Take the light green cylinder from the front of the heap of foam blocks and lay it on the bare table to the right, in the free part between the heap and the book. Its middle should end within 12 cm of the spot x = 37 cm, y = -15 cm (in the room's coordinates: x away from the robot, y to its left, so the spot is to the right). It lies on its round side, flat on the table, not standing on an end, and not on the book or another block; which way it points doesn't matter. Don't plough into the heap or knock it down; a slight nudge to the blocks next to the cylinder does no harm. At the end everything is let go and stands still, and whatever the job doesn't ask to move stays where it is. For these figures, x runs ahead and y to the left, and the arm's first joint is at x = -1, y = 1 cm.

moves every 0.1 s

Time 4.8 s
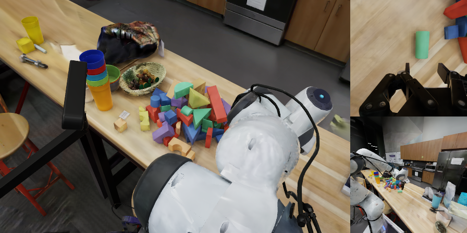C547 R568696388483596523489475596058e511588285

R494500501501503501500
R495500501
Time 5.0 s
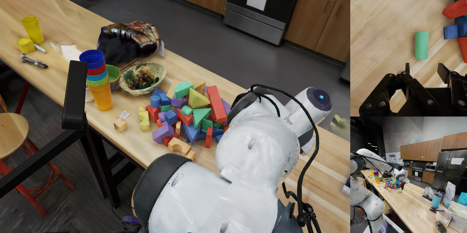C547 R567697388483596524491474596058e511588285

R496499500
R497499500
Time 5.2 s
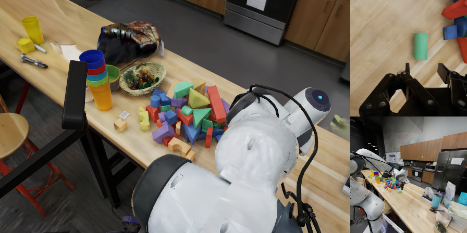C547 R567697389483595524492474596058e511588285

R498499499
R499499499
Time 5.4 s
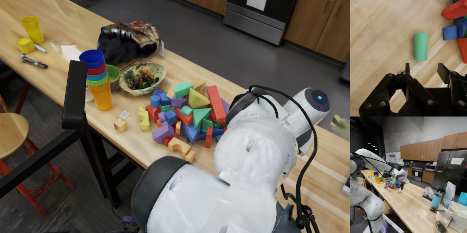C547 R566696389483595524492474596058e511588284

hold
hold
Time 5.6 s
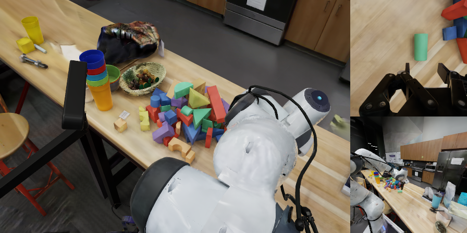C547 R566696388483595525492474596058e510588284

hold
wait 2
R493510504
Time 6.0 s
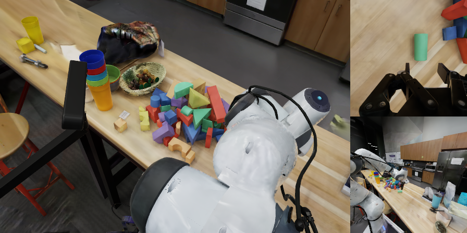C547 R566696388483595525492474596058e510588284

R485520508
R481531511
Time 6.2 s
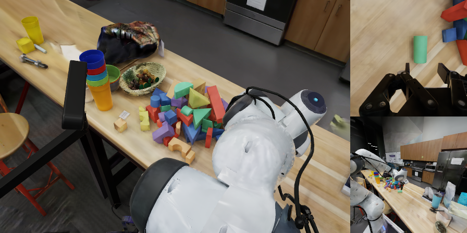C547 R564699390483595525492473596058e511588285

R482539513499501500500
R488541512
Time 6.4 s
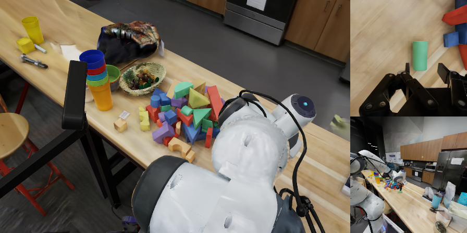C547 R561702391483595526492473596058e511588286

R493541512
R497537511
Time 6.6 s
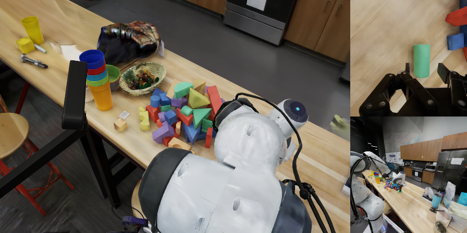C547 R559708392484595526493473596058e513587289

R498533510
R499526508
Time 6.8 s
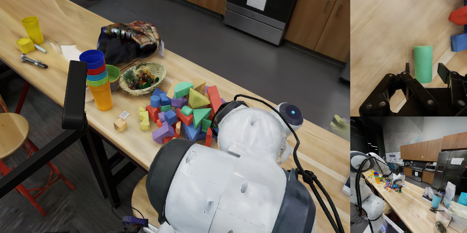C547 R558714393484595525495474596058e516587294

R500520507
R501513505500497500460
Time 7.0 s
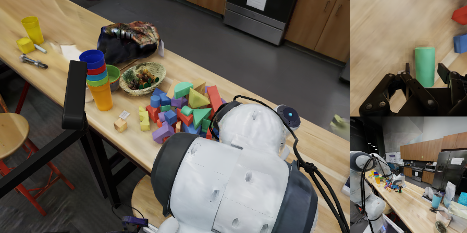C547 R558716394484595525496474597056e517587296

R502508504500497500460
R502504504500497500460
